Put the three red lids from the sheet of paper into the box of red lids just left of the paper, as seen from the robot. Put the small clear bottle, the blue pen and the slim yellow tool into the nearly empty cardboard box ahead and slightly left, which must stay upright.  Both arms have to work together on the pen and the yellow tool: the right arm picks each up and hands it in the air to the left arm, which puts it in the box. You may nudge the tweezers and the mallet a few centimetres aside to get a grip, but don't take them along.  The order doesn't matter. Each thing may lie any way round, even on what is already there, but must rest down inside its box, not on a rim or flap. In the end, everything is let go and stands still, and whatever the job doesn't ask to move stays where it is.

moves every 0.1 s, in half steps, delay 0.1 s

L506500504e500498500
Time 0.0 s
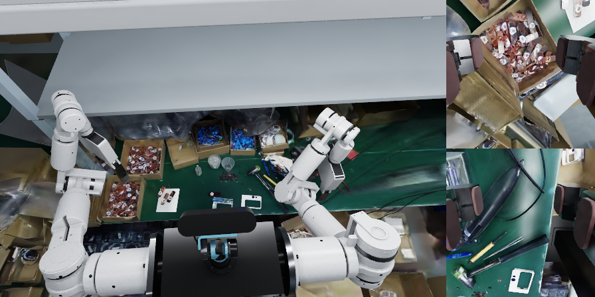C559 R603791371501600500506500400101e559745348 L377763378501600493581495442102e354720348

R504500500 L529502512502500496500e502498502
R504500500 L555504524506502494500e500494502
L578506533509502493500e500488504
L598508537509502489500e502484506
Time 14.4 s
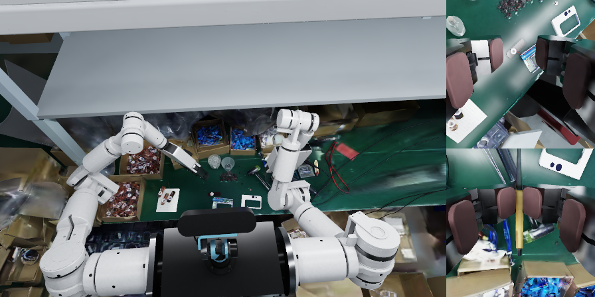C559 R556794384482598496403482483015e552747342 L471775381543590498571465439052e365723353

hold
L510504503498498498500e500506498
L539514511497490492500e506522494
L575526517493482484500e515544489
L605538519488478475500e523562483
L627546524484472471500e530574478
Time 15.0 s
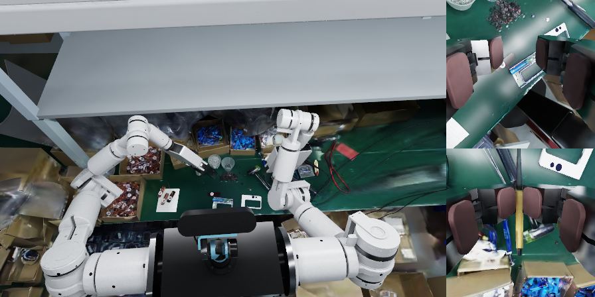C559 R556794384482598496403482483015e552747342 L484778384552586500573456448052e367729351

L639550527482468469500e536582470
L645550526482468467500e541588463
L643546523480468465500e543590455
L635540519480468465500e544588447
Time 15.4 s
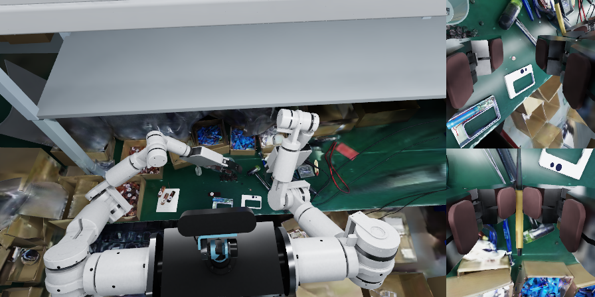C559 R556794384482598496403482483015e552747342 L514787392571570505568432473052e375746344

L621534512480470465500e542582443
L608526501482476467500e540572442
L590518498484480473500e538560444
L573510495487484477500e533548452
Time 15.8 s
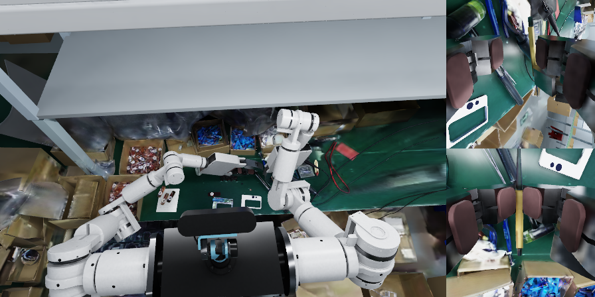C559 R556794384482598497403482483015e552747342 L540792396585551514552414496052e383763333

L553506493491488481500e521536461
L528504494495492490500e512520477
L508504497e505508490
L502502498
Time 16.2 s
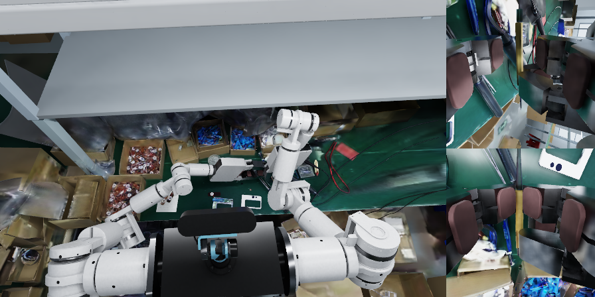C559 R556794384482598497403482483015e552747342 L549794395589542519542409505052e388769326

hold
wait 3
L510504501
L522510503
L524512504e543514483
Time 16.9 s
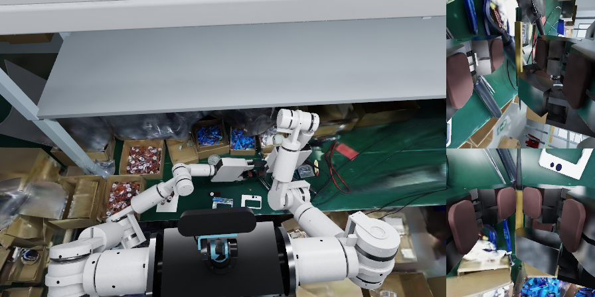C559 R556794384482598497403482483015e552747342 L551794395589542519541409505052e389770326

L522510503e547516479
L522506503
L514504503
L512504503500500500492
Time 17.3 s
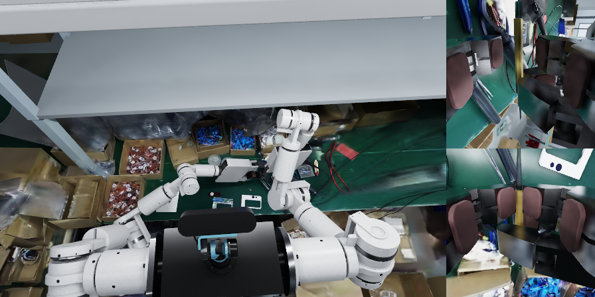C559 R556794384482598497403482483015e552747342 L555796396589542519541409505052e396772323

L514506503500500500492e527506490
L514506503e529506488
L514504501
L512504503
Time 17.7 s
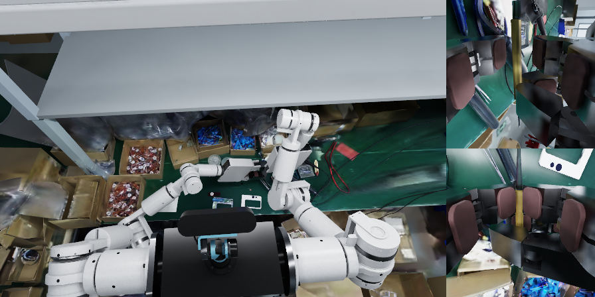C559 R556794384482598497403482483015e552747342 L558797397589541519541409505044e400772322

L510504503
L508504503
L508504501
L508504501
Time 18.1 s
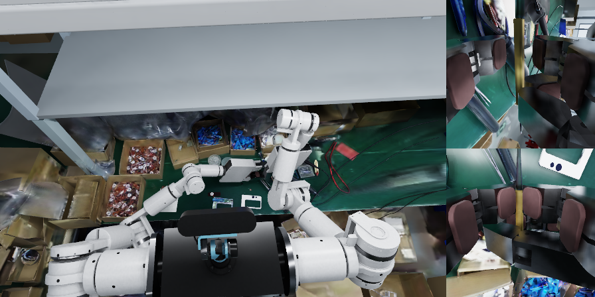C559 R556794384482598497403482483015e552747342 L560799397589542519541409506044e402772322

L506502500
L504502500500500500490
L504502502500500500490
L506502502
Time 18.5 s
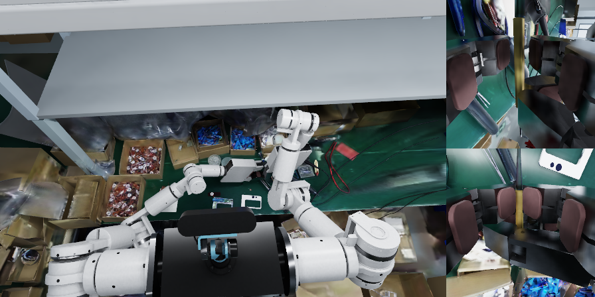C559 R556794384482598497403482483015e552747342 L561799397589542519541409506035e403772322

L506502500
L504502500
L504502500
L504502500
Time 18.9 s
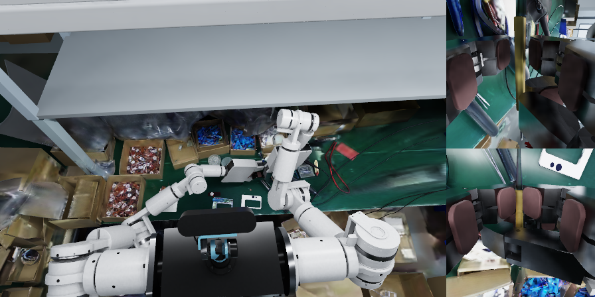C559 R556794384482598497403482483015e552747342 L562800397589542519541409506035e404772322

L504502500
L504502502
L504502502
L504502500
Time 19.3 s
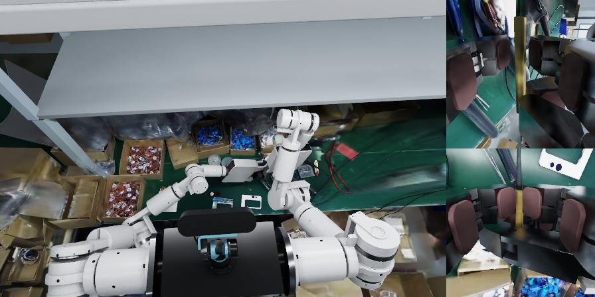C559 R556794384482598497403482483015e552747342 L563800397589542519541409506035e405772322

L504502500
L504502500
hold
L502500500500500500492
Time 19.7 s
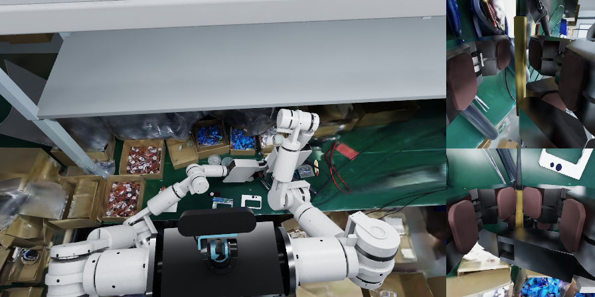C559 R556794384482598497403482483015e552747342 L564801398589542519541409506035e406772322

L502500500500500500492
hold
hold
hold
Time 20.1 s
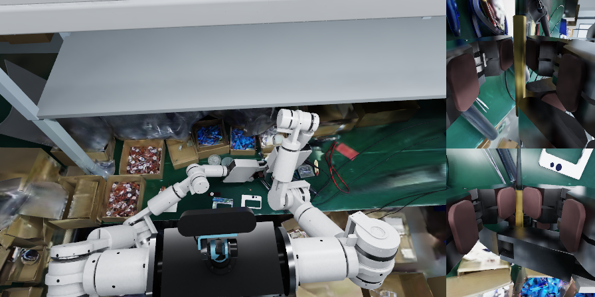C559 R556794384482598497403482483015e552747342 L564801397589542519541409506026e406772322

hold
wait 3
L500500500500500500495
L500500500500500500494
hold
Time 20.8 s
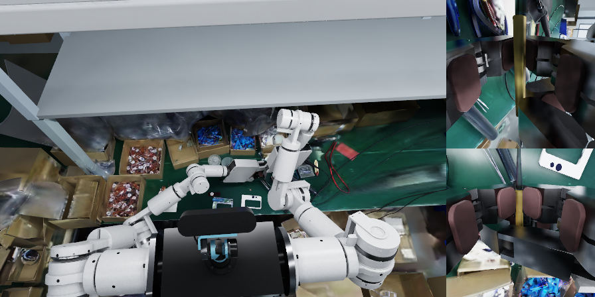C559 R556794384482598497403482483015e552747342 L564801397589542519541409506021e406772322

hold
hold
L498500500500500500495
hold
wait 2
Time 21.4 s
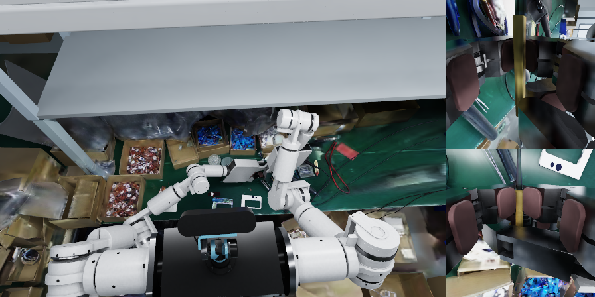C559 R556794384482598497403482483015e552747342 L564801397589542519541409506016e406772322

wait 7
L494496498
L490494493
L489494491
L490494493
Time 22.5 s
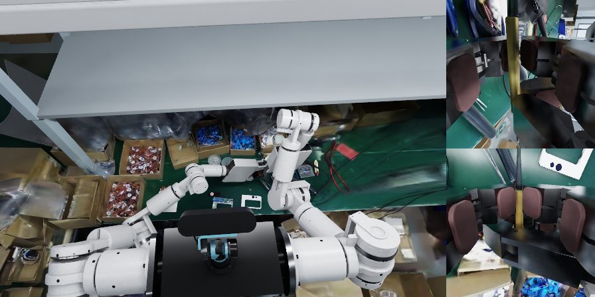C559 R556794384482598497403482483015e552747342 L563799397589541519541409505016e405772322

L490496493
L490496493
L492496493
L494496496
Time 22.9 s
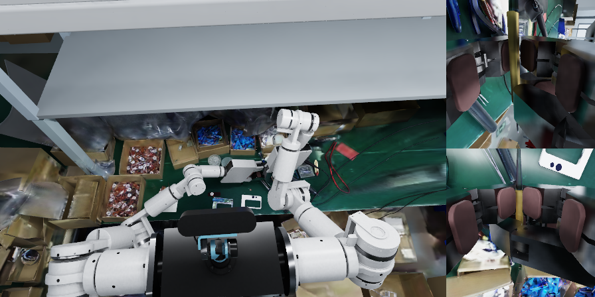C559 R556794384482598497403482483015e552747342 L561798396589541519541409505016e403773321

L494498496
L494498496
L494498498
L496498498
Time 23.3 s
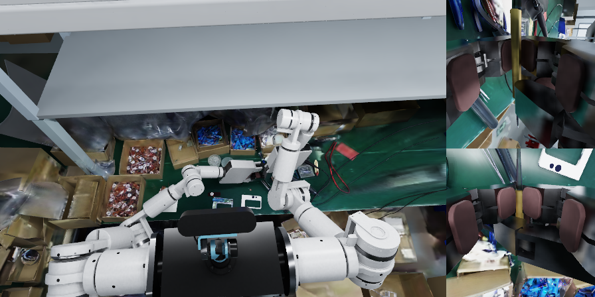C559 R555794384482598496403482483015e552747342 L560797395589541519541409505016e402773320

L496498496e507504492
L496498496e507506490
L498498498
L496498498
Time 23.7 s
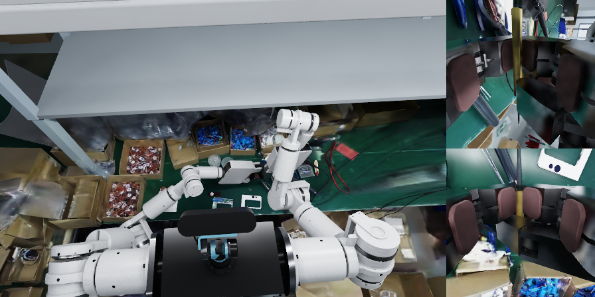C559 R555794384482598496403482483015e552747342 L559797394589542519542409505016e402774319

L496498498
L496498500
L496498500
L496498498
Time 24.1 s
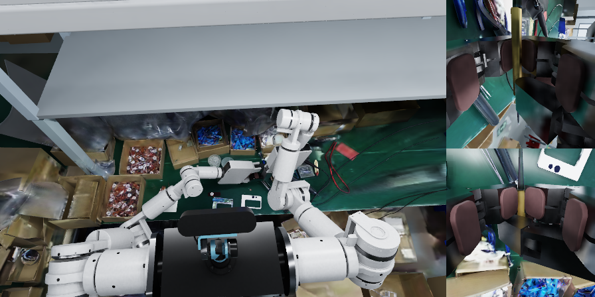C559 R555794384482598496403482483015e552747342 L558797394589542519542409505016e401774319

L496498498
L496498498
hold
hold
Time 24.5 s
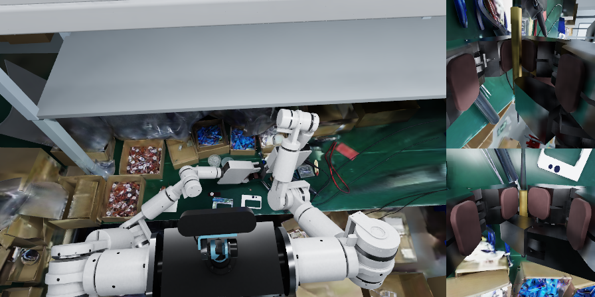C559 R555794384482598496403482483015e552747342 L557796394589542519541409504016e401775319

L498498500
hold
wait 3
R502500500500500500512
R502500500500500500512
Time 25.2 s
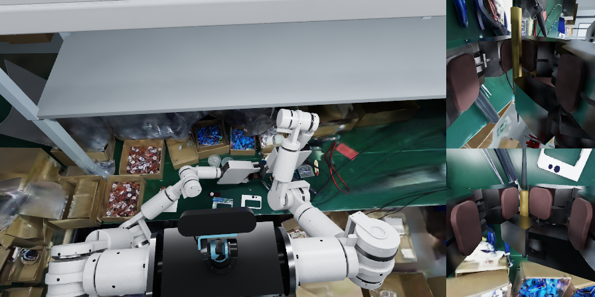C559 R555794384482598496403482483019e552747342 L557796393589542519541409505016e401775319

R500498498500500500513
R500494496500500500514e478484495
R504486496500500500512e478476501
R500476496500500500512
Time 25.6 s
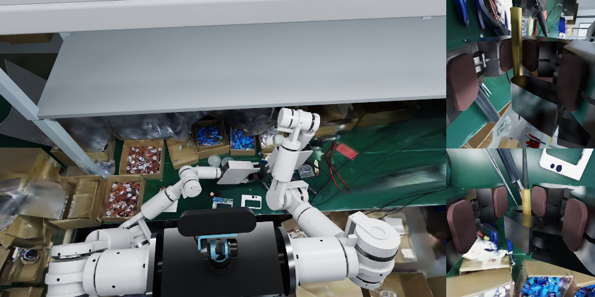C559 R556793384482598497403482483041e550745342 L557796393589542519542409505016e401775319

R504474498500500500512
R504472500500500500512
R506472500
R506476500
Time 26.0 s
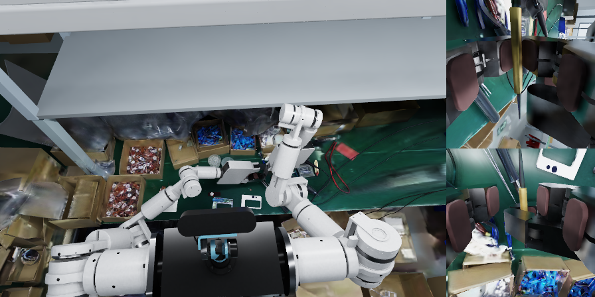C559 R557788383482598497403482484058e550741344 L557796393589542519542409505016e401775319

R502488502
hold
hold
hold
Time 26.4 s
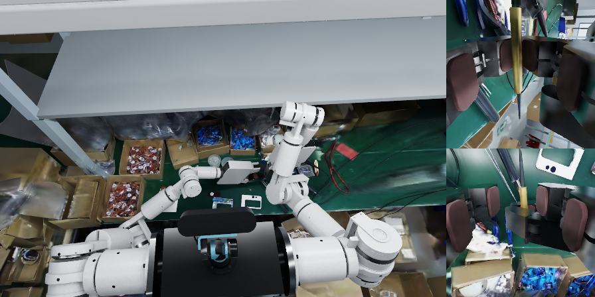C559 R557785383482598497403482484057e550740345 L557796393589542519542409505016e400774319

L494500504500500502500e495494510
L469502512497500510500e484482529
L438502526495498520500e471464552
L407496542494494528500e459446569
L376488558494490536500e451430581
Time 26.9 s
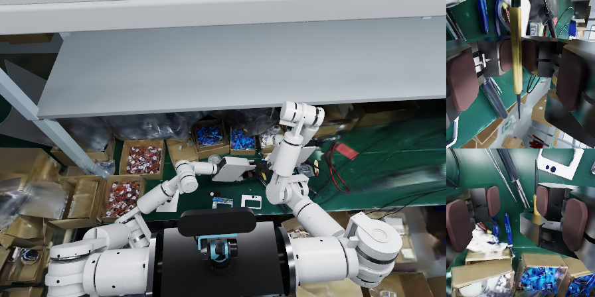C559 R557785383482598497403482484057e550740345 L547797397584552518551414510016e396769326

L349476572496484538500e446414585
L330460581497476538500e441406578
L322448584499470538500e443400570
L326436579504468534500e450400559
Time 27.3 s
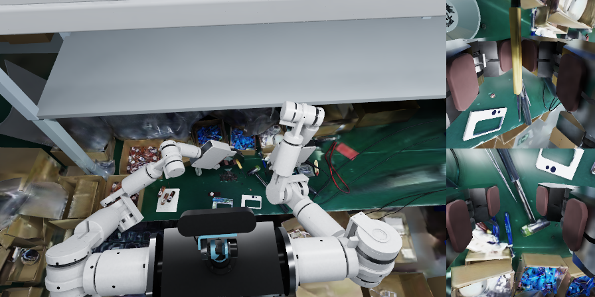C559 R557785383482598497403482484057e550740345 L513793411562574526570433524016e384752342

L343432568506470526500e455412543
L378440550505476520500e466432530
L428460529503486512500e483456517
L475482512504496504500e492484505
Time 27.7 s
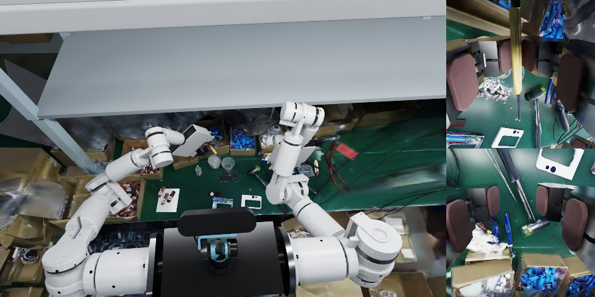C559 R557785383482598497403482484057e550740345 L483780424541583538575446538016e376735351

L496496502
hold
hold
hold
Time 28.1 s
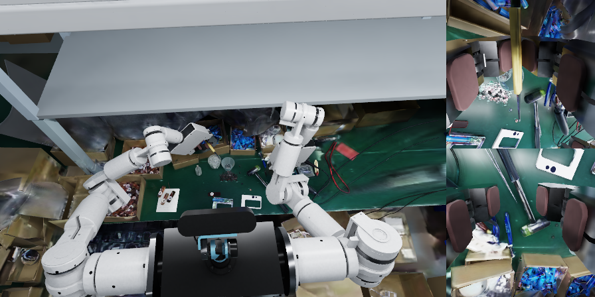C559 R557785383482598497403482484057e550740345 L482779424540583540575446537016e375733352

L446526527499484510500e502502500
L323568576500450532500e504506498
L235578593501428544500e504510496
L282546560504442536500e502508496
L413516518503478514500e500504498
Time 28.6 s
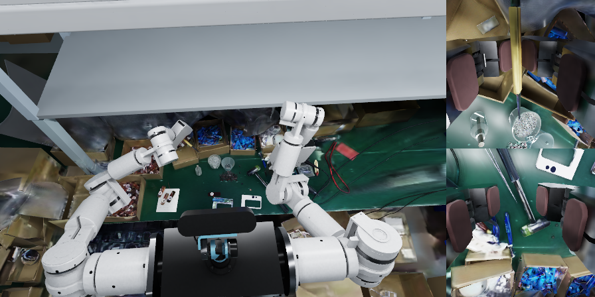C559 R557785383482598497403482484057e550740345 L442790439502587549566462565016e376734352

L490502503
hold
hold
hold
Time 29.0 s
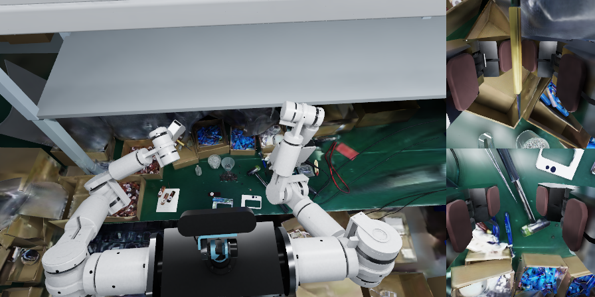C559 R557785383482598497403482484057e550740345 L436791440496587549564464568016e376736351

L500512498
L500524498500502502500
L498530498e525540484
L500528498498502502500e531550480
L507532492
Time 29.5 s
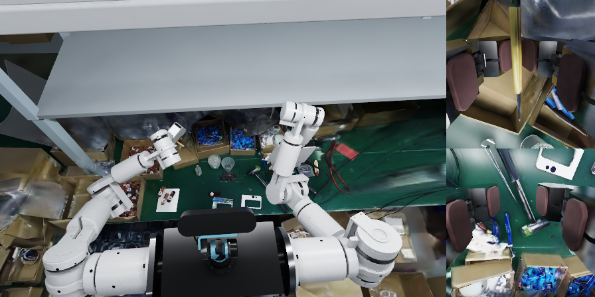C559 R557785383482598497403482484057e550740345 L435796440496587549565465567016e377740349

L502524496
L500524498e517532483
L498526498e524540478
L504530496
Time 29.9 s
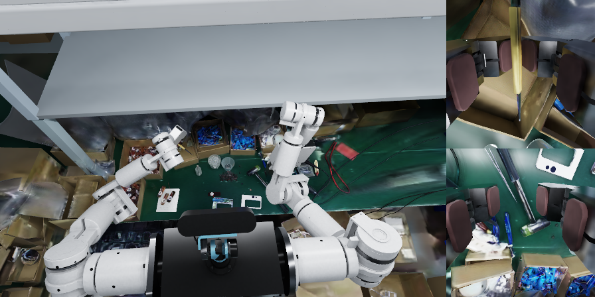C559 R557785383482598497403482484057e550740345 L435801440496587549566465567016e380746346

L502530498
L500520500
L500520498e521528481
L498526500e524534478
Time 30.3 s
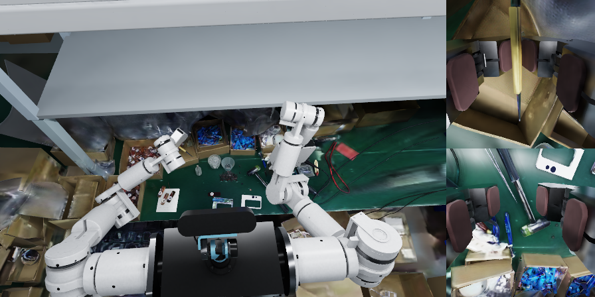C559 R557785383482598497403482484057e550740345 L435806440496587549565465567016e382751343

L504532496
L500522498500502500508
L500512498500502500508
L498506500500500500511e516512493
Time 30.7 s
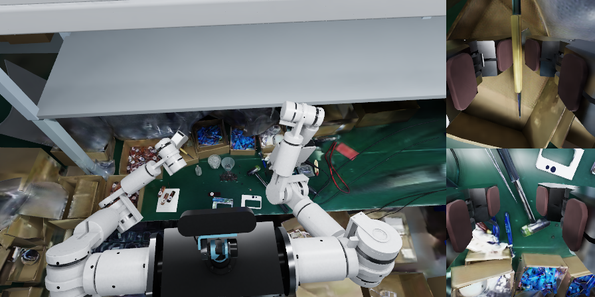C559 R557785383482598497403482484057e550740345 L436811440497587549566465567023e384755340

L500502500500500502509e518510493
L504502498
hold
hold
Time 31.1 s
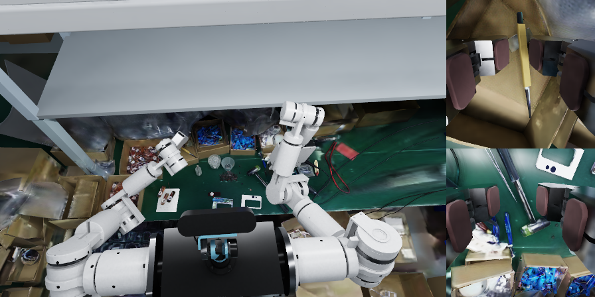C559 R557785383482598497403482484057e550740345 L436812440496587549566466567034e386757339

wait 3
L500496500
L498492500
L500482496498500498500
L503476492
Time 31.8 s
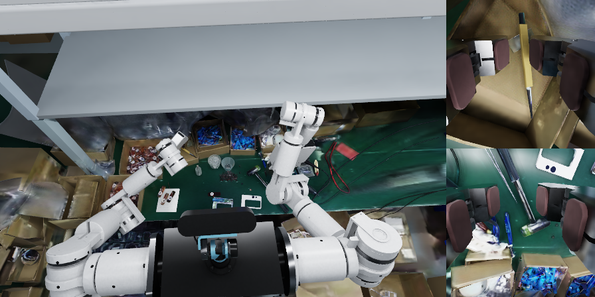C559 R557785383482598497403482484057e550740345 L435811439496588548566466567034e386757339

L504472494e524496504
L505472492498500500500e526496506
L507480492
L503480492496500500511
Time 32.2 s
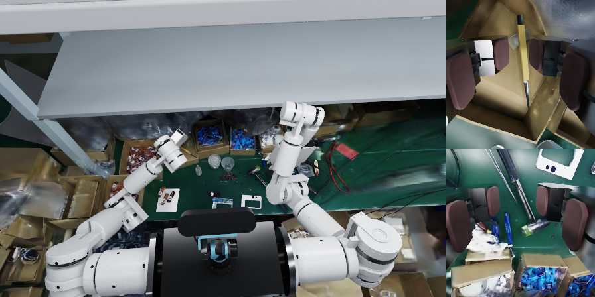C559 R557785383482598497403482484057e550740345 L436806437496588547566467568034e389755340

L505476488496500498511
L507472488496500498500
L505482490
L502480498500502500508
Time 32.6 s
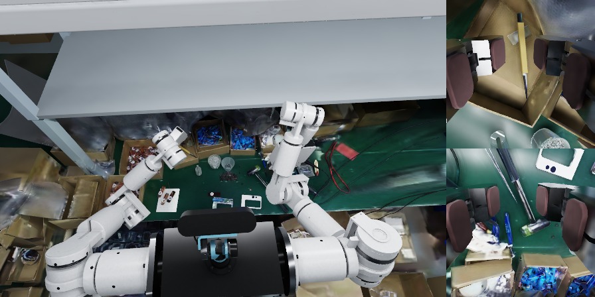C559 R557785383482598497403482484057e550740345 L437801435497590544565468569045e391753343

L500476498500500500508
L502472498
L502470500
L502474500
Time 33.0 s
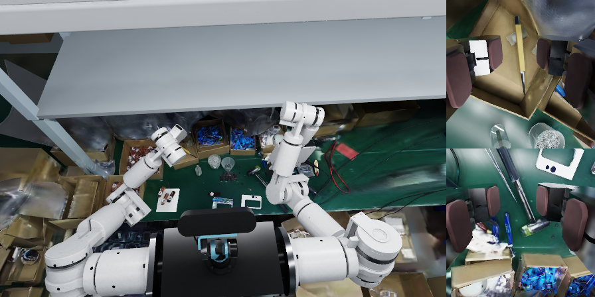C559 R557785383482598497403482484057e550740345 L437796434497590544566469569053e392750344

L502486500e493486510
Le492492505
hold
hold
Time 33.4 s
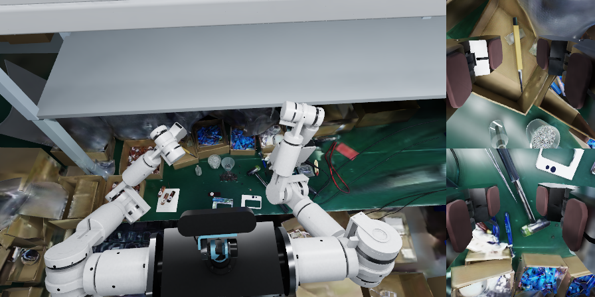C559 R557785383482598497403482484057e550740345 L437793434497590544565468569053e392748346

hold
L520496505500506498500e498494504
L571480515505516490500e493480514
L633460517509528483500e487466521
L682448502510538477500e484450529
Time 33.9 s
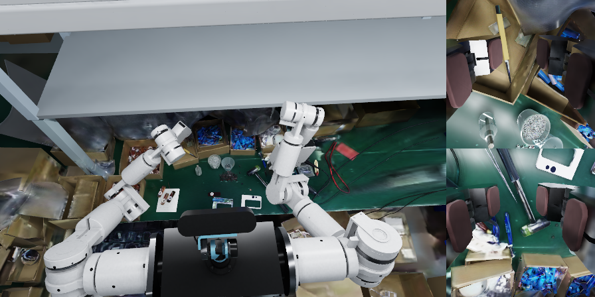C559 R557785383482598497403482484057e550740345 L449791436506589546569463562053e391745348

L704442475506542472500e482442531
L702442447502540472500e480436531
L683446426498536474500e480436527
L648456416495532478500e481444521
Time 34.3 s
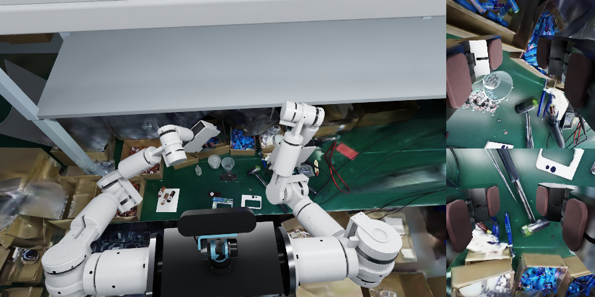C559 R557785383482598497403482484057e550740345 L493779428539582541575446538053e387733354

L605468427495524482500e483458513
L557484454497512490500e489474507
L517494485e498490504
hold
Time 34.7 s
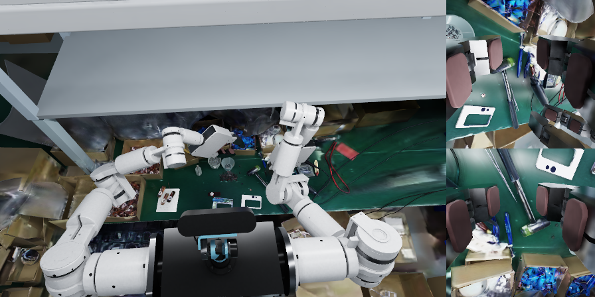C559 R557785383482598497403482484057e550740345 L513773415553578532573438529053e384725357

hold
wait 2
R504524526505498492500e505516492
R505578580513492479500e514554473
R491620604518486475500e521576457
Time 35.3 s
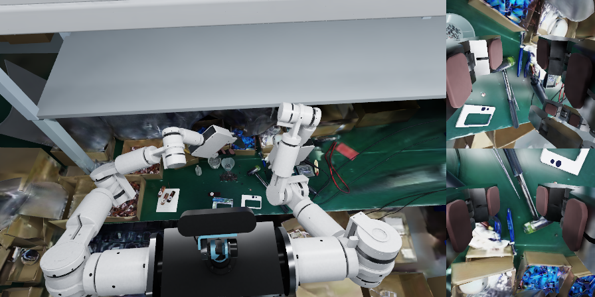C559 R557790389487599500403487482057e551742344 L513773415553578532573438529053e384725357

R481604569511488483500e519562461
R491548519503494492500e509528483
R498510500
hold
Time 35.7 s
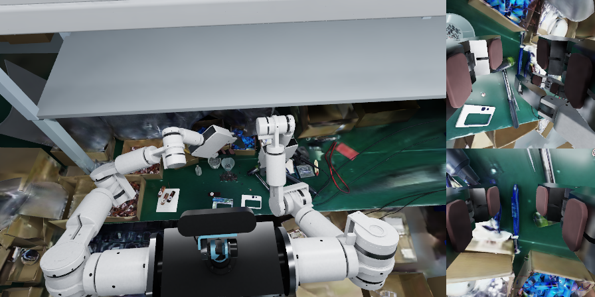C559 R555806401497600506403499475057e554753338 L513773415553578532573438529053e384725357

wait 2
R502510498498500500477
R504520496496500498477
R504516498
R502514498e477490488
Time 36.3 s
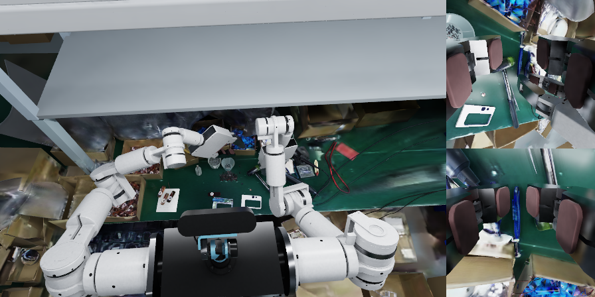C559 R555808401498600505403499474033e553753337 L513773415553578532573438529053e384725357

R500516500496500500500e473488488
R492518495494500502500
R498516498
R500514500498500498500
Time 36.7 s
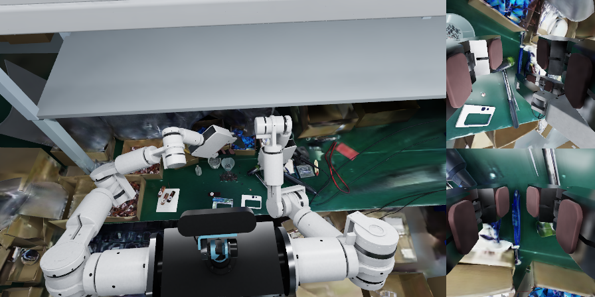C559 R555812401498600503403499475033e551752336 L513773415553578532573438529053e384725357

R500512500496500498500
R500510500
R500508500
R500508500e490496493
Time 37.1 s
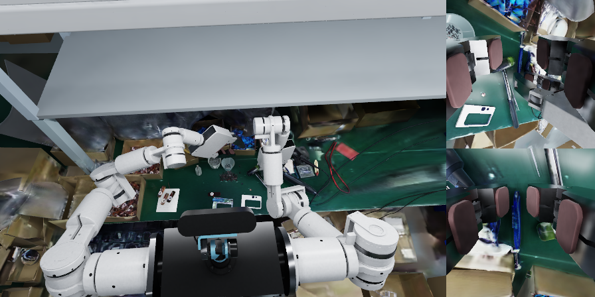C559 R555814401499600501403500474033e551752336 L513773415553578532573438529053e384725357

R500508500e488496495
R496508498
R500508500
R500506500
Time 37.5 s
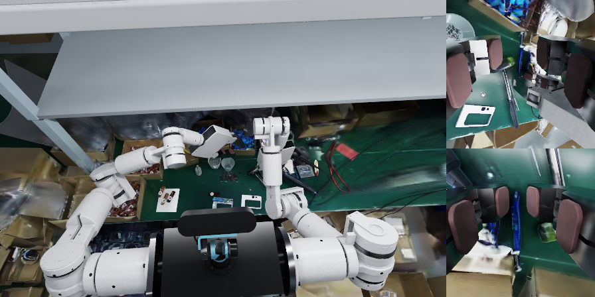C559 R555815401499600501403499475033e550752335 L513773415553578532573438529053e384725357

R500506500
R498504500
R496502498
R494502498
R494500498
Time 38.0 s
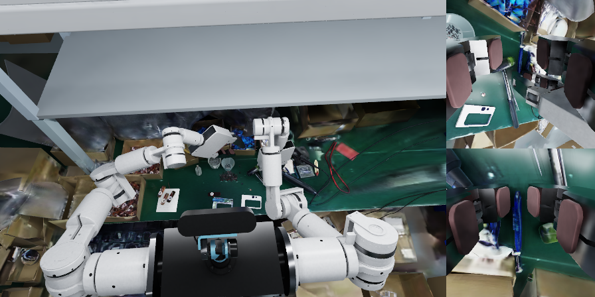C559 R556816401500600502403500475033e550753335 L513773415553578532573438529053e384725357

R494502498
R494502498
R494500498
R494500498
